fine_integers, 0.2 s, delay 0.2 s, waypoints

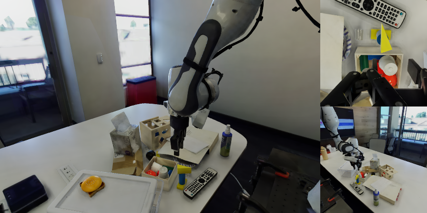R 486 17 191, 1 0 -100, -28 96 0, 50. Camera 149 530 629, 60 -71 -37, -77 -63 -3
48631,1690,19143,-4418,31053,-50,5047

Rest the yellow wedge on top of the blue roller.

48523,1506,19231,-4099,31103,-144,5036
